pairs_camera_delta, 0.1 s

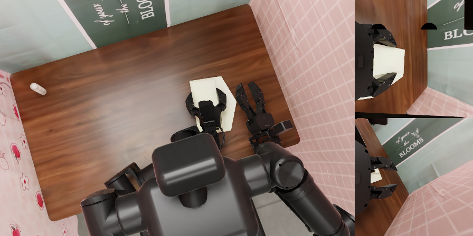R 245 -115 1271, -31 -92 22, 83 -15 53, 51. L 102 -102 1373, -11 -70 71, 98 -17 -2, 94. Camera 1353, 0 -15 -99

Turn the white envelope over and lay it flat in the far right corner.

R: position x=+0 y=+0 z=+0 grip=-1 | L: position x=+0 y=+0 z=+0 rotation rx=+0.0 ry=+0.1 rz=+0.1 grip=-3
